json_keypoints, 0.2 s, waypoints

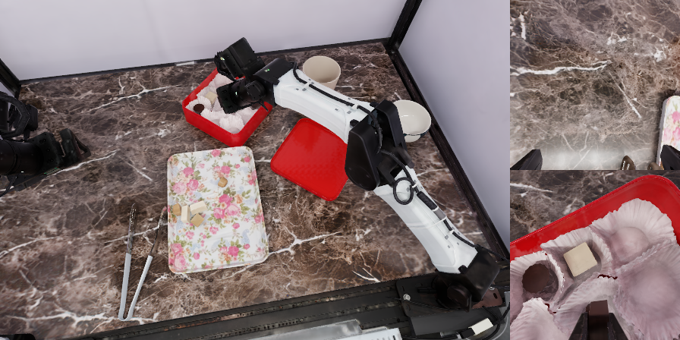R 547 -19 46, 52 35 -78, 39 -91 -16, 16. L 359 331 141, 44 -21 -88, 14 -95 29, 95. Camera -35 4 716, 48 -8 -88, -16 -99 0
{"right": {"points": [485.0, -61.2, 140.0, 539.9, -2.5, 49.2, 553.9, -35.1, 43.6]}, "left": {"points": [306.8, 355.5, 246.0, 367.3, 276.2, 157.8, 350.9, 385.3, 123.9]}}

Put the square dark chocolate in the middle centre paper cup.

{"right": {"points": [484.9, -61.0, 142.7, 537.0, 5.3, 53.6, 556.8, -40.9, 45.3]}, "left": {"points": [306.9, 355.5, 246.2, 367.4, 276.1, 158.0, 351.2, 385.2, 124.2]}}
